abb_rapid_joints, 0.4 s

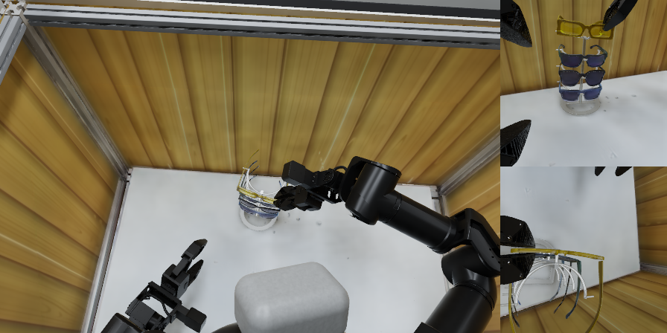R joints -70 -45 64 -119 -52 66 28, 443 -26 250, 16 55 -82, 98 -20 5, 5. L joints 49 18 19 -136 -62 -30 -22, 315 177 184, 76 -50 -42, -38 17 -91, 92. Camera 41 60 1270, 45 -1 -89, 2 -100 1
T_ROB_R: MoveAbsJ [-70.4,-45.3,64.2,-118.9,-52.2,66.1,28.5], vmax, fine, tool0;
T_ROB_R: g_MoveTo 5.4;
T_ROB_L: MoveAbsJ [48.6,17.8,19.3,-136.5,-62.0,-29.6,-22.5], vmax, fine, tool0;
T_ROB_L: g_MoveTo 92.4;

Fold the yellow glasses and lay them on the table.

T_ROB_R: MoveAbsJ [-66.6,-46.3,59.1,-123.5,-58.4,69.3,21.2], vmax, fine, tool0;
T_ROB_R: g_MoveTo 0.0;
